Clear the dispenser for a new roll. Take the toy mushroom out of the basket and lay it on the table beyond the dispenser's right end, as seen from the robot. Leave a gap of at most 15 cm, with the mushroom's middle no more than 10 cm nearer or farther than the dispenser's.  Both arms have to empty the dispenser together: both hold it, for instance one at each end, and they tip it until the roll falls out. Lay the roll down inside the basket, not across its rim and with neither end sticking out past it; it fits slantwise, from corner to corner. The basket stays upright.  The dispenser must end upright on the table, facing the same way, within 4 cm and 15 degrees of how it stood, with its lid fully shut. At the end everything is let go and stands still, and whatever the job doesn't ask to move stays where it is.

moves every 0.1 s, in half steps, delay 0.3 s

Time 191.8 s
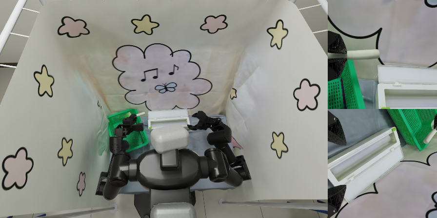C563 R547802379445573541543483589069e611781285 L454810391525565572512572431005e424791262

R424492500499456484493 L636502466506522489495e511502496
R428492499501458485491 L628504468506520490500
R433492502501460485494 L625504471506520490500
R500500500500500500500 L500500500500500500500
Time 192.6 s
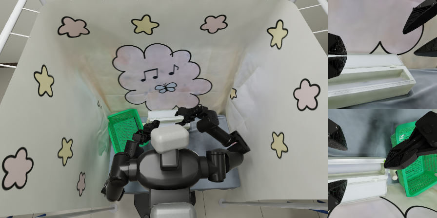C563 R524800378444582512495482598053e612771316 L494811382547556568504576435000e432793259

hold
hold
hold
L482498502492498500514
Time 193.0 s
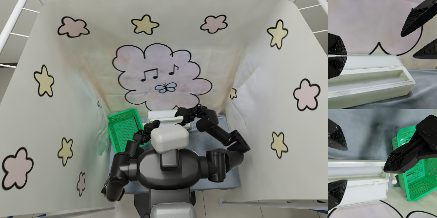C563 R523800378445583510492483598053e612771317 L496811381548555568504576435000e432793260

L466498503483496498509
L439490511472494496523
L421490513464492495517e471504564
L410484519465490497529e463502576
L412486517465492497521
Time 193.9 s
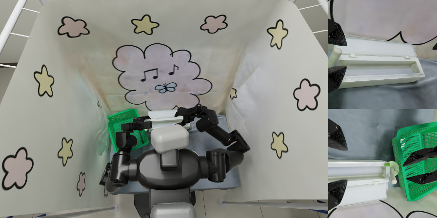C563 R523800378445583510492483598053e612771317 L474811381548577541512541410042e424793278

L414490519462492496528e418446575
L411492515466492501519
L441496509475494499518
L461496508484496499510
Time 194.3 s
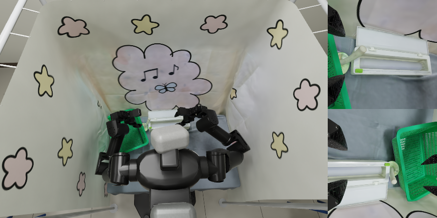C563 R523800378445583510492483598053e612771317 L457810384549585520518513402074e415788293

L482500502492498500506e472476512
L492498502
hold
hold
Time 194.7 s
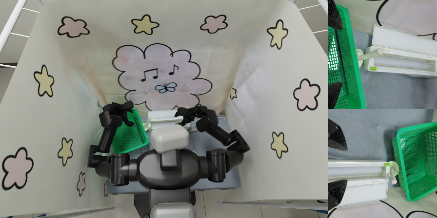C563 R523800378445583510492483598053e612771317 L449809385550586511521500402091e407781300

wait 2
R492504502507494496500
R484510501513488495500
R473516500521480491500
R470522502526476486500
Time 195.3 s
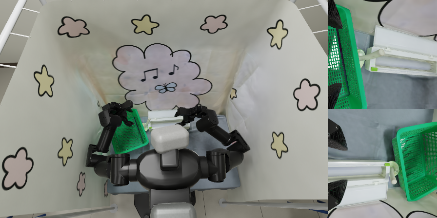C563 R522800378446583511491481598053e612770317 L449809385549586511521500402092e406780301

R465524499530472485500
R463524500530472485500
R465524499528472486500
R464524502528472486500
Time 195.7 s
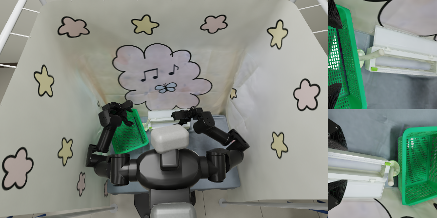C563 R517803379449585517476468592053e612770319 L449809385549586510521500402092e406780301

R464524502528472486500
R461524500528472486500
R464524502530474485500
R463524500530472485500
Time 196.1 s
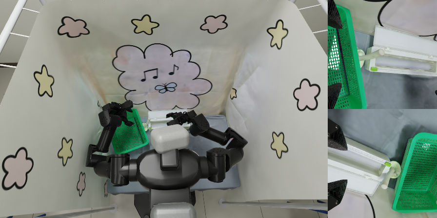C563 R509808380454585526453452574053e610769322 L449809385549586510521500402092e406780301

R461526498528472486500
R462524502528474486500
R461524500528472486500
R464524502528472488500
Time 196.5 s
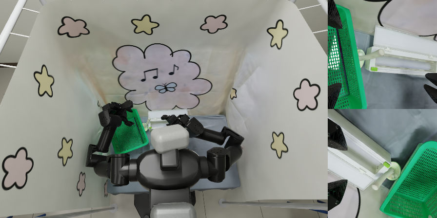C563 R502812381457583535437444554053e608769324 L449809385549586510521500402092e406780301

R464524502528472488500
R464524502528474486500
R464524502528474486500
R463524500528472486500
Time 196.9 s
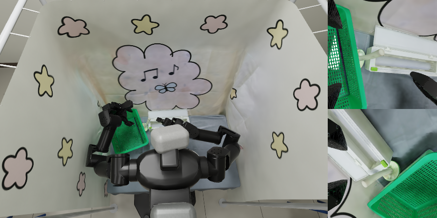C563 R495817382457579544424442529053e604770327 L449809385549586510521500402092e406780301

R464524502530472485500
R462524502530472485500
R465524499526474486500
R467522501524476487500
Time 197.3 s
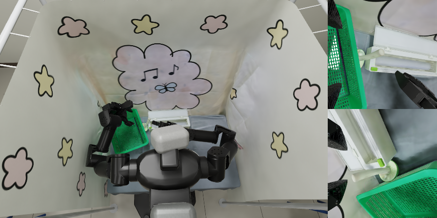C563 R486821383455572553415448497053e600770331 L449809385549586510521500402092e406780301

R476516501518482490500
R484512499511488494500
R494506499505496497500
hold
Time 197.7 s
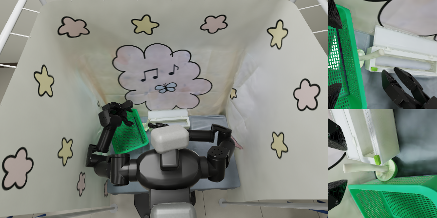C563 R480825384452567557413457477053e596770333 L449809385549586510521500402092e406780301

hold
hold
hold
R483524516
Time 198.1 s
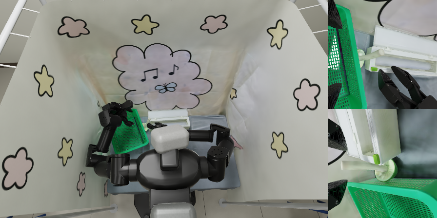C563 R479825384452566558412460472053e594771334 L449809385549586510521500402092e406780301

R467546536
R464552543
R470548539
R479534527500500500460
R487522517500500500460
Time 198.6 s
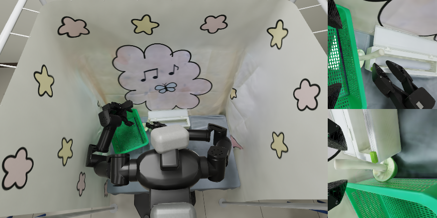C563 R474831389451565558413460472053e590772335 L449809385549586510521500402092e406780301

R495512507500500500460
R498504500500498500474
R500502500500498500485
R502502500500500498488
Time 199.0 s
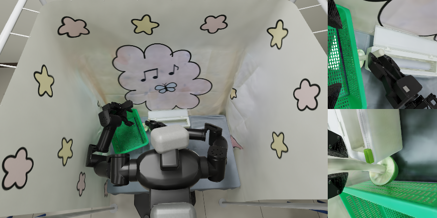C563 R470837394451565558413460472016e584774336 L449809385549586510521500402092e406780301

R502502502500500498488
R500500500500500500488
R500500500
hold
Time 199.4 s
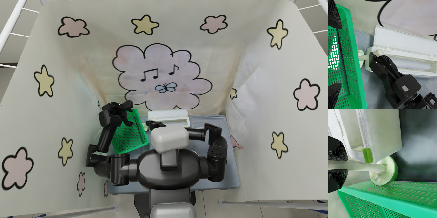C563 R470837394451565558413460472012e583774336 L449809385549586510521500402092e406780301

R499498515
R496494529498500502490
R493488553499500506490
R492484569502502508490
R494482575502502508490
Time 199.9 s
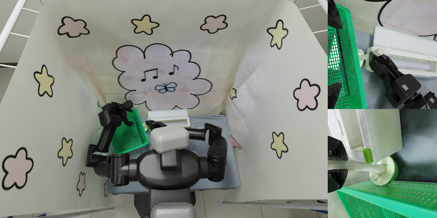C563 R470837396450566557413459472012e583773337 L449809385549586510521500402092e406780301

R491480572500500510490
R503480569499502516490
R512480563501502522490
R524482554499502525490
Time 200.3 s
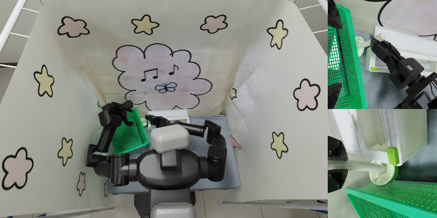C563 R468835409446562557416453472012e581771339 L449809385549586510521500402092e406780301

R531484550498502527490
R528468533499502516490
R522456516
R507436503
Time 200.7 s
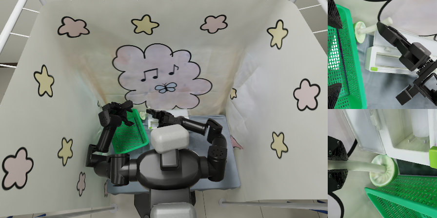C563 R470830419435551556427438472012e583770340 L449809385549586510521500402092e406780301

R509428502
R521418493
R529410483
R527422484
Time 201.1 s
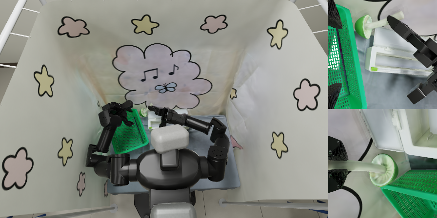C563 R474821421435551557427437473012e589767340 L449809385549586510521500402092e406780301

R520438488
R509468492
R502486500
hold
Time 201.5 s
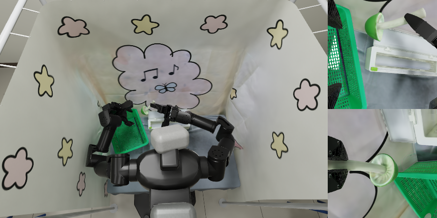C563 R479807417435551557427437473012e596763339 L449809385549586510521500402092e406780301

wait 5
R510498498497506505490
R517500494492510510490
R532510487485520517490 Le475480499
R542512485480526523490 Le467474499
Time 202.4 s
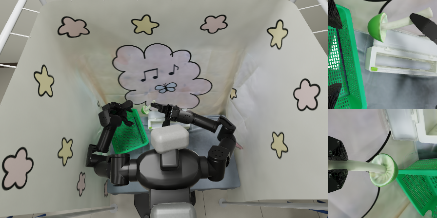C563 R480804417435550558428436474012e598764338 L449809385549586510521500402092e405779301

R546518478477528525490 L494500499
R549514479477528525490
R548516475477528525490 Le471474500
R547514480477528525490 Le463466500
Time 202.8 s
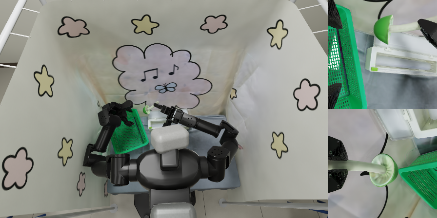C563 R487805415438547563436424494012e602768331 L448809385549587510521500402092e401776300

R546514478477528525490 L494502499
R547512480477530527490
R546514478477528527490 L512514499498500502500e479476507
R546514478477528525490 L523526501e480474511
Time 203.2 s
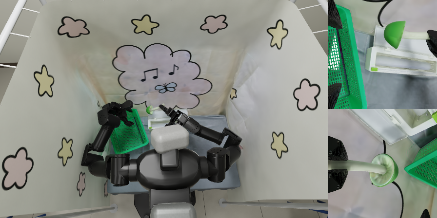C563 R497808412443547567452414519012e607772321 L449809385549586511521500402092e399774301

R549512481479530525490 L535544501498502509500
R546512478479528527490 L547558500496500511500
R548514477477528525490 L557564498496500509500
R549512481477530525490 L555566498496502509500
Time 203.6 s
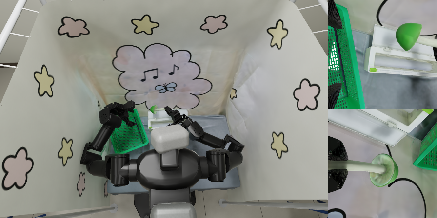C563 R507809408449547572475412540012e610776311 L452814386546588511521501402092e399773303

R547510480479530527490 L553566499496500509500
R544512478479528527490 L553566499496500509500
R547512480477528527490 L551564497496500509500e531508528
R551510481477530527490 L547562498496500509500e531508528
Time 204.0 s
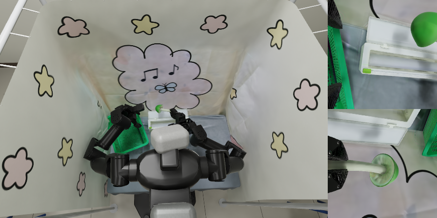C563 R516811405454549574498416554012e611778303 L462824387541591509520501402092e404776307

R561512479479530525490 L530546498498500509500
R569514477479528525490 L520532498
R587518475479530525490 L504516499
R598520473479530525490 L496510499
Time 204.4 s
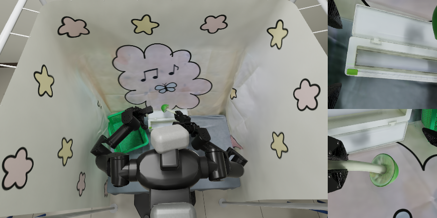C563 R528814400460553575529430565012e611781291 L474837387535593507520500402092e411779312

R614524469479530525490 L490506500
R624524469479530525490 L490506500
R636528464478530523490 L491506498
R638528464480530523490 L491506498
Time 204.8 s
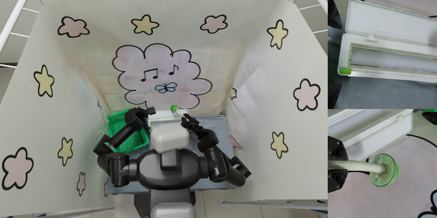C563 R543817396464557574550445567012e611780278 L475838387534594507520500402092e413780313

R639532464478530521490 L493504497
R638532464478530521490
R626542469483528518490
R614556471485524517490
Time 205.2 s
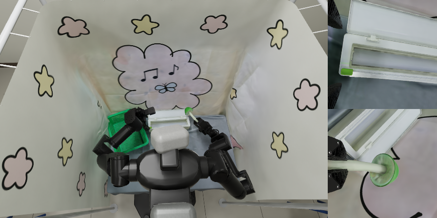C563 R571822388468562571573468561012e609778260 L474839387534594507520500402092e413779313

R590584472488516513490
R577600479493510506490
R556618476493506504490
R543622480
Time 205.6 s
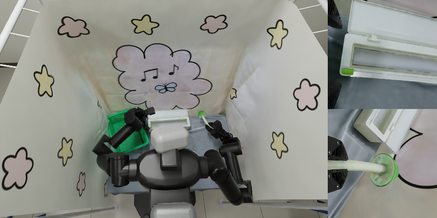C563 R593832384471565570584483551012e605778254 L474839387534594507521500402092e413779313

R526592486
R516562490
R505536497
R501528496
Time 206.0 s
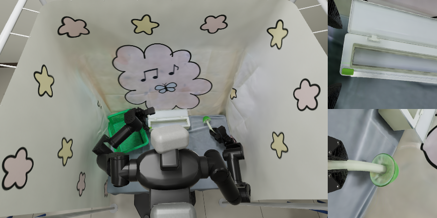C563 R602853380472567569586485550012e604780255 L474839387534594507521500402092e412779313

R498516498500500500530
R498506498500500500530
R498502498500500500526
R498504498500500500511
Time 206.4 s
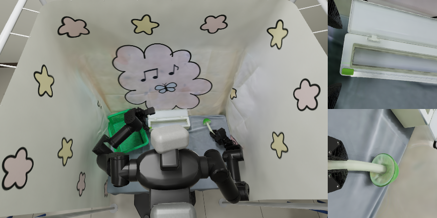C563 R603858380472567569586485550013e603781257 L474839387534594507521500402092e412779313

R498504498
R497504497
R498502498
hold
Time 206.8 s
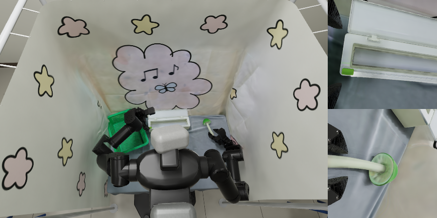C563 R603858380472566569585485550041e603781257 L474839387534594507521500402092e412779313

R502474491498500500508
R506448482498500500508
R503426485500496500517
R499424486500492498513
R477438505497480495515
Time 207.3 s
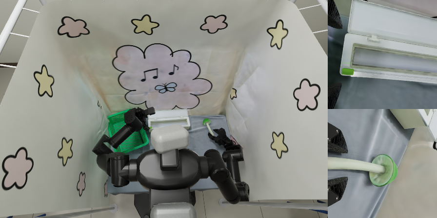C563 R603853378471567569586486550047e604779255 L474839387534594507521500402092e412779313

R457460518492470493509
R441470531490462492511
R436476534490460492508
R435476539490460492511
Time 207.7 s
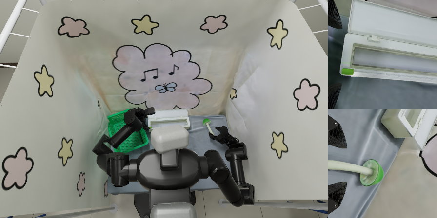C563 R600843377466569563580486558062e608776254 L474839387534594507521500402092e412779313

R436480536490462490508
R437478538490460490510
R434480537490460492507
R439480540490462492510
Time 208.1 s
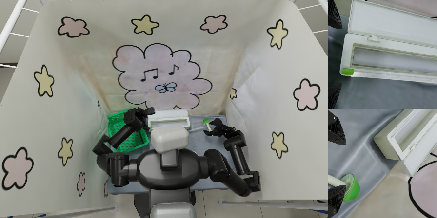C563 R585838384454577544558488581075e619772272 L474839387534594507521500402092e412779313

R439480538490462492508
R442490535492462491509
R441504531492464491506
R449536521490468492500
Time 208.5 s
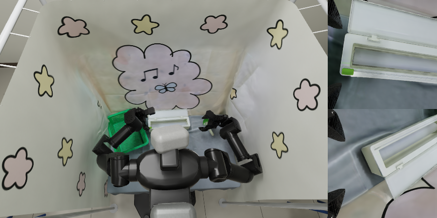C563 R574836389449582526536493593084e622770289 L474839387534594507521500402092e412779313

R454560514492472493500
R470556504493480497500
R478540501496488499500
R495518503
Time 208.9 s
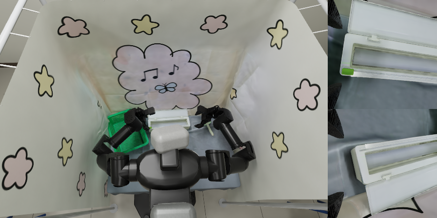C563 R562842394450586506509498600091e617771307 L474839387534594507521500402092e412779313

R496504501
hold
hold
hold
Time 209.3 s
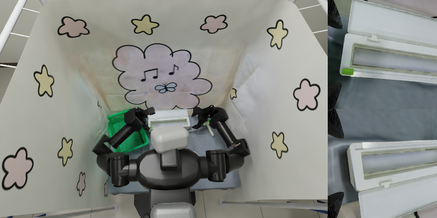C563 R559847394450587502504500600091e613773311 L474839387534594507521500402092e412779313

hold
R490516500
R478532501
R473538498
R479532498
R488520503
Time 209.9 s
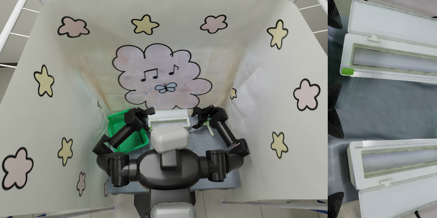C563 R558849394450587502504500600091e612774312 L474839387534594507521500402092e412779313

R491512506
R494506511
R497504513
R493506508
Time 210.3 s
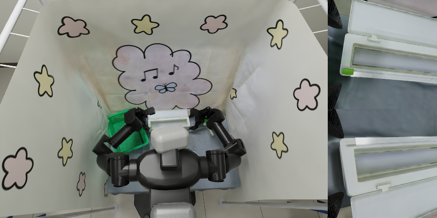C563 R555854394450587502504500600091e609776313 L474839387534594507521500402092e412779313

R493510504500498500500
R490514500500494500500
R492514500500492500500
R492512500500492500500
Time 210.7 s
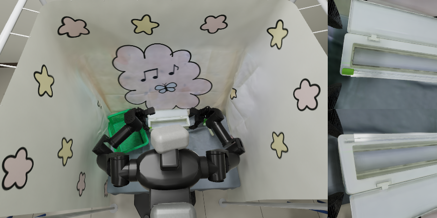C563 R554855396450587502503500600091e607776315 L474839387534594507521500402092e412779313

R494508499
R496508499500494500500
R495510497500490500500
R495510497500490500500
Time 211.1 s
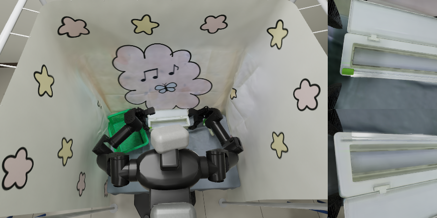C563 R552858396450587500499500600091e605777317 L474839387534594507521500402092e412779313

R494508499500492500500
R496504499500496500473
R498502498500498500473
R500500498500500500476
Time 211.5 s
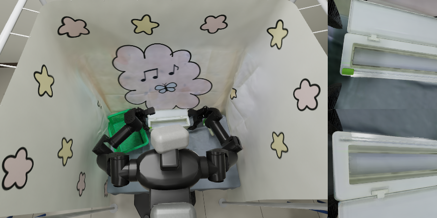C563 R552859396450587496492499600091e604777318 L474839387534594507521500402092e412779313

R500500498500500500476
R500500498500500500476
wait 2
R515500501
R531500503
R542500505 L507522505
R546500506 L516546507
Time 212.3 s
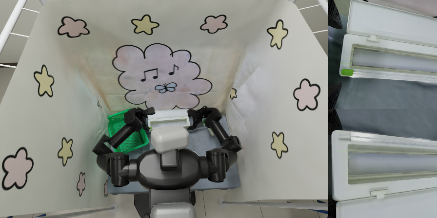C563 R551860395450587496491499600089e604776319 L474839387534594507521500402092e413779313

R529500504 L516550501
R515500503 L514540497
R505500503 L506520501
R503500503 L505508497
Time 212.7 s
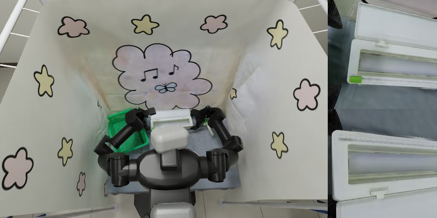C563 R558860396450587496491499600089e605775319 L476845388534594508521501402092e415781313

R503500503 L502504498
L502504498
L502502498
L502502498
